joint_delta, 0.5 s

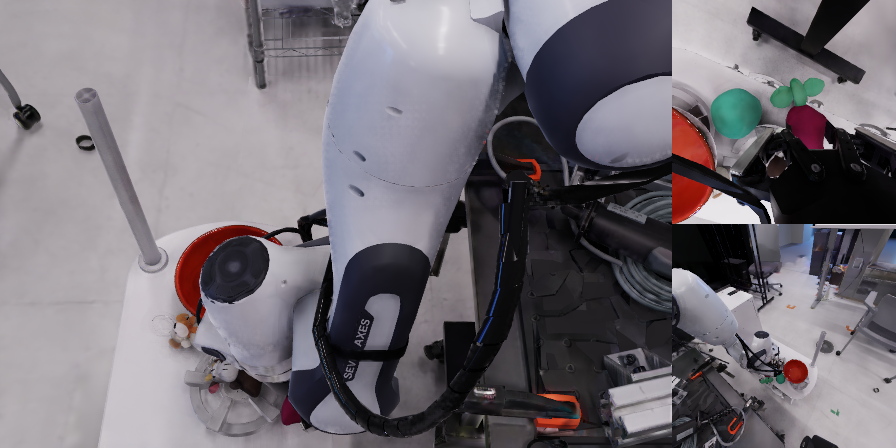R joints 6 78 -1 -92 1 162 -24, 513 38 34, -16 -4 -99, -48 88 5, 50. Camera 452 388 952, 4 -56 -83, -100 -7 0

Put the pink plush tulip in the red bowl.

R478371472450486433479459
